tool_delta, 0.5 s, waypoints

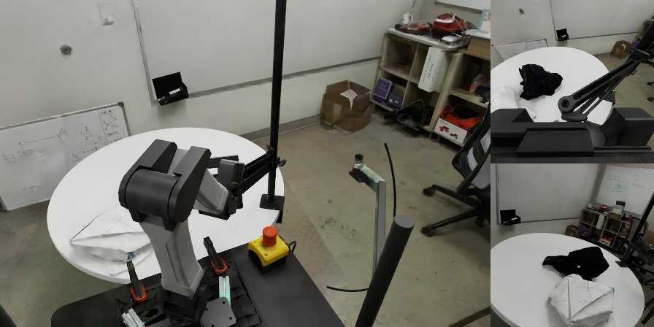R -70 657 723, -16 49 86, 98 0 19, 51. Camera 847, 0 58 81, 100 0 0

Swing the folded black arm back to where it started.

R547460525506515499499
